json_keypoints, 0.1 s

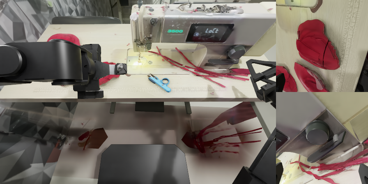R 464 -349 112, 97 14 -18, -3 -70 -71, 99. L 455 164 111, 55 2 -84, -84 -4 -55, 99. Base. Camera 219 27 399, 50 1 -86, 0 -100 -1
{"right": {"points": [347.2, -366.4, 134.3, 465.7, -307.4, 154.4, 462.0, -391.3, 70.0]}, "left": {"points": [389.6, 162.1, 211.2, 405.1, 162.0, 78.1, 504.9, 166.4, 143.2]}, "base": [0.0, 0.0, 0.000]}

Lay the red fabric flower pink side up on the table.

{"right": {"points": [347.2, -366.6, 134.3, 465.7, -307.4, 154.3, 462.1, -391.4, 70.0]}, "left": {"points": [389.6, 162.0, 211.3, 405.2, 161.9, 78.2, 505.0, 166.4, 143.3]}, "base": [4.5, 0.1, 0.001]}
